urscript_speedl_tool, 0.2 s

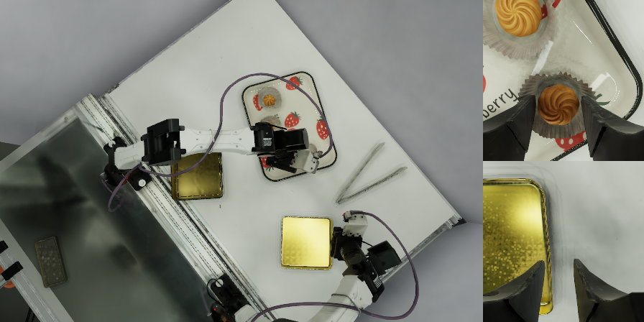R 319 914 -191, 3 94 35, 100 -2 -3, 29. L 136 914 94, 45 88 -17, -35 -1 -94, 43. Camera 957, 0 100 8, 100 0 0

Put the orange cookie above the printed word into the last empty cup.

speedl(in_tool([0.003, 0.001, -0.001, 0.00, 0.00, 0.00]), a=5) # right
rq_move(162) # right
speedl(in_tool([-0.003, -0.001, 0.004, 0.00, 0.01, 0.00]), a=5) # left
rq_move(178) # left
